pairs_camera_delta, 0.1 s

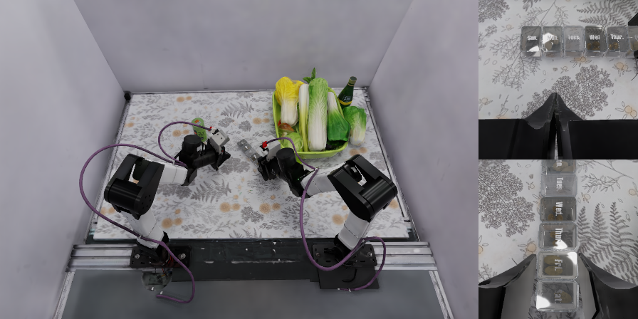R 95 22 1052, -52 -34 79, 80 -52 30, 40. L -42 -17 1049, 75 -30 58, 60 67 -44, 0. Camera 943, -3 -52 -85

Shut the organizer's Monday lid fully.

R: position x=+5 y=+8 z=+5 rotation rx=-1.5 ry=+1.3 rz=-0.7 grip=-20 | L: position x=-6 y=-2 z=-14 rotation rx=+3.9 ry=+4.1 rz=-2.7
